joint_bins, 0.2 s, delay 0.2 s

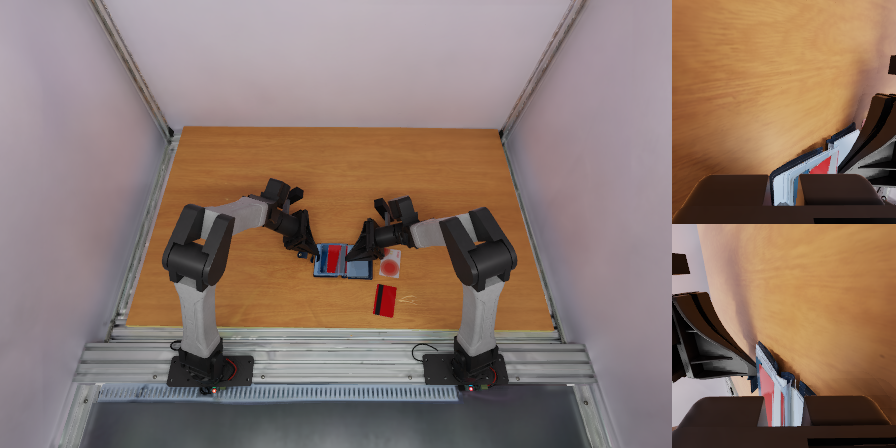R joints 20 117 55 6 -55 42, 288 -34 18, 2 88 -48, -5 -48 -88, 2. L joints -20 117 70 -25 41 -24, 308 61 15, 0 -70 -71, -4 -71 70, 0. Camera -141 14 947, 50 -1 -86, -1 -100 1

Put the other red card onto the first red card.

126 127 127 124 127 123 0 128 127 127 128 129 129 0
